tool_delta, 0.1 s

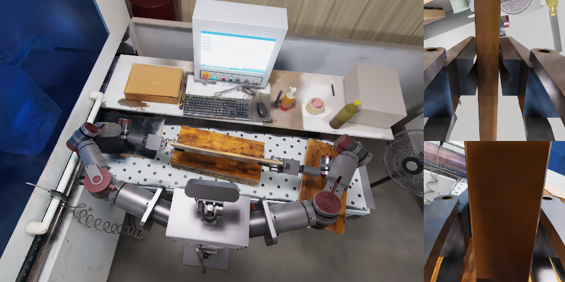R 286 1117 462, -98 1 20, 19 -34 92, 13. L -144 1122 542, 98 1 -20, 19 -34 92, 13. Camera 1379, 2 89 46, 100 -2 0

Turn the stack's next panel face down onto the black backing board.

R502501506500500528487 L491502494500500472487
